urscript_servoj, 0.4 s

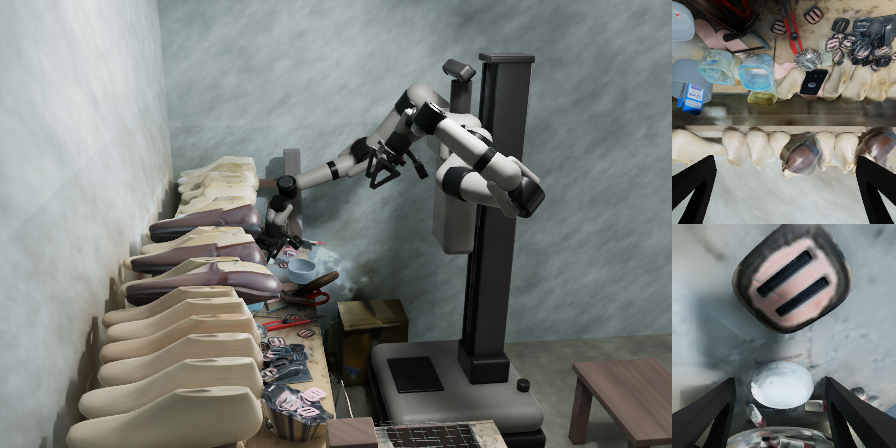R joints -35 17 -29 -56 -81 -41 -58, 550 -185 15, 15 -9 -98, 49 87 -1, 56. L joints 51 84 116 -134 27 -68 -92, 276 247 407, 57 -3 -82, 2 100 -2, 89. Camera 512 1806 859, -9 -94 -34, -100 9 0
servoj([-0.6098, 0.3027, -0.5130, -0.9712, -1.4204, -0.7192, -1.0195]) # right
rq_move(95) # right
servoj([0.8912, 1.4624, 2.0311, -2.3457, 0.4681, -1.1853, -1.6059]) # left
rq_move(2) # left

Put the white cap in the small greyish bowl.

servoj([-0.6124, 0.2860, -0.4965, -0.9420, -1.4451, -0.7325, -0.9987]) # right
rq_move(127) # right
